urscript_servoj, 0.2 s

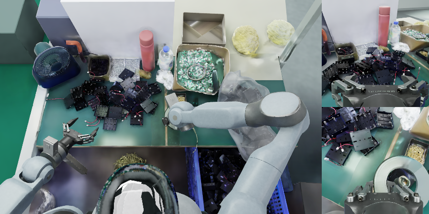R joints 40 59 -98 105 134 -19 39, 482 -67 77, 31 15 -94, 42 -91 -1, 31. L joints 116 -22 -54 -124 -59 7 1, 431 280 173, 80 -38 -47, -43 -90 0, 102. Camera -2 -41 1236, 43 1 -90, 0 -100 -1
servoj([0.6909, 1.0229, -1.7144, 1.8248, 2.3463, -0.3377, 0.6832]) # right
rq_move(178) # right
servoj([2.0212, -0.3804, -0.9406, -2.1579, -1.0326, 0.1211, 0.0125]) # left
rq_move(3) # left

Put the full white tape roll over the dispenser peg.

servoj([0.6635, 1.0381, -1.7208, 1.8066, 2.3289, -0.3201, 0.6775]) # right
rq_move(255) # right
rq_move(0) # left
